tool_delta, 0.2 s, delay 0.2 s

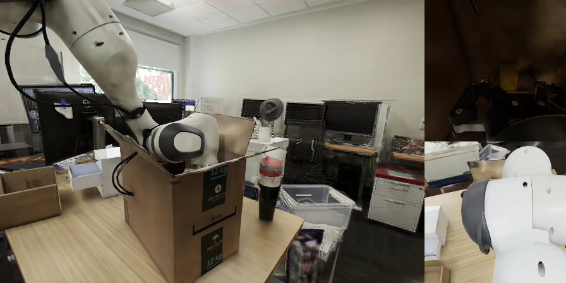R -20 380 460, 1 96 -28, 82 15 55, 75. Camera 406, 1 21 98, 100 -4 0

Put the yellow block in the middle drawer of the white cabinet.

R500499499500500500459
